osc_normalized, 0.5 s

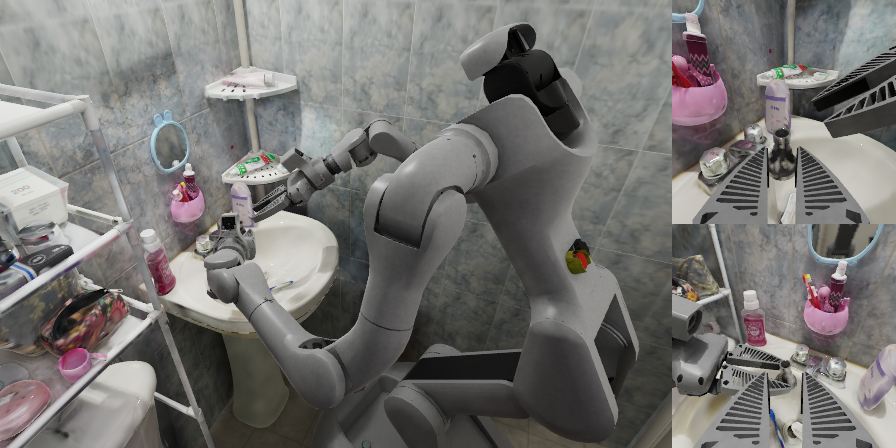R 583 67 165, 56 62 -55, 74 -67 0, 42. L 617 110 100, 70 -62 -36, -67 -75 -1, 37. Base. Camera -209 632 775, 55 -62 -56, -75 -66 0

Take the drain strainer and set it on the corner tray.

[0.143, 0.159, -0.200, -0.007, 0.022, 0.008, 0.42, -0.002, 0.000, -0.006, 0.000, -0.001, -0.004, 0.47, 0.000, 0.000, 0.000]
